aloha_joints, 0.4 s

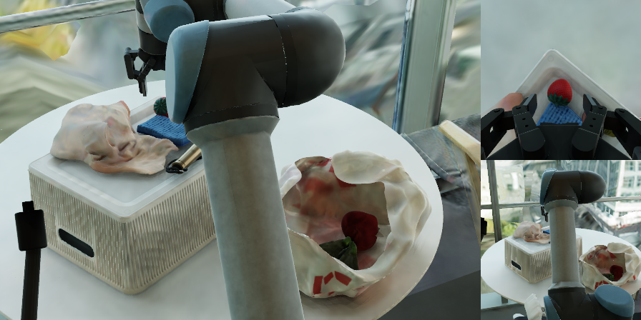R joints -177 -50 60 -111 -93 16, 795 163 221, 17 -4 -98, -23 -97 0, 65. Camera -566 323 939, 82 -19 -55, -23 -97 0
[-3.092, -0.865, 1.052, -1.930, -1.618, 0.277, 0.76]

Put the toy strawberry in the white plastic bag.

[-3.093, -0.827, 1.090, -2.003, -1.618, 0.276, 0.76]
